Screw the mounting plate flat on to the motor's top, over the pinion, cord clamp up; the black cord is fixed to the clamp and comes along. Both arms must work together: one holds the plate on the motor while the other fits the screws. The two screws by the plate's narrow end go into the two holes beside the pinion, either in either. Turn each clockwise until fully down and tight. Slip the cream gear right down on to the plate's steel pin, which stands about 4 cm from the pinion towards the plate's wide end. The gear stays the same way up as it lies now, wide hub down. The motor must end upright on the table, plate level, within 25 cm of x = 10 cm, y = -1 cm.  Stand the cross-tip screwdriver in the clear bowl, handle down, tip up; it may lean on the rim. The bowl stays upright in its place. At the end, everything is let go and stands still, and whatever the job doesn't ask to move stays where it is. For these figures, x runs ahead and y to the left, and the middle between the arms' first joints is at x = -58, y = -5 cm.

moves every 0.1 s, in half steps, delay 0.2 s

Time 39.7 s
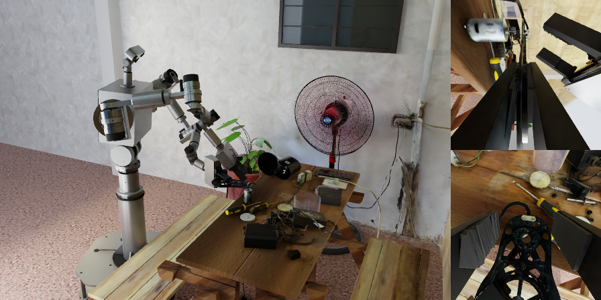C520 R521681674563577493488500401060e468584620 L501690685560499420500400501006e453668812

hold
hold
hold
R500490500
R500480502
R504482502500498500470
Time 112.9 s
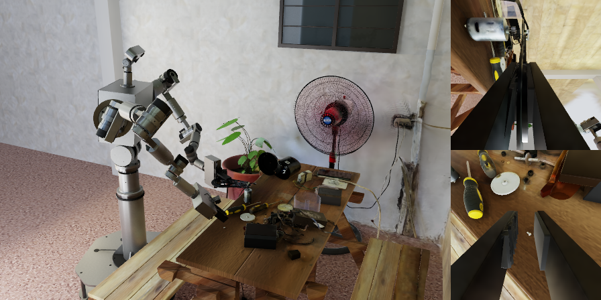C520 R497702617564573524520515403019e434589559 L501690684560499420500400501006e453668812

R502496498525540528500e516468517
R502494498523542526500e518468520
R506492497518544524500
R502496498517544527500
R502496500516542525500
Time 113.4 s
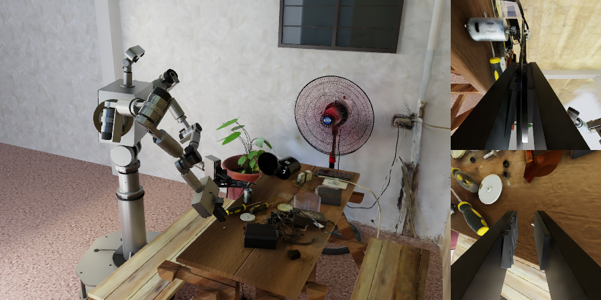C520 R496702616552583519474537411019e436582563 L501690684560499420500400501006e453668812

R502496498518544524500
R500496498516546525500
R500496496512546523500
R498498498510548523500
R500498498508550521500
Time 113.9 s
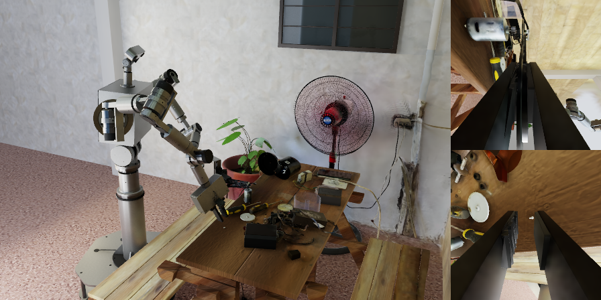C520 R495701615535593513427536442019e440578567 L501690684560499420500400501006e453668812

R500498500508548521500
R500498500508548521500
R500498500506550520500
R498498500504550520500
R498498498502550518500
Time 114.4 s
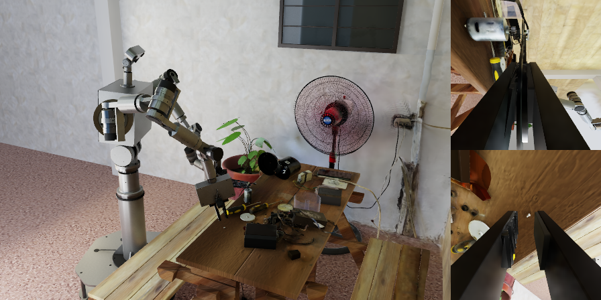C520 R495701614520598506403521487018e444579571 L501690684560499420500400501006e453668812

R500498498500550516500
R500500500498550518500
R500502500498550518500
R500508498499538512500
R500514500501526508500
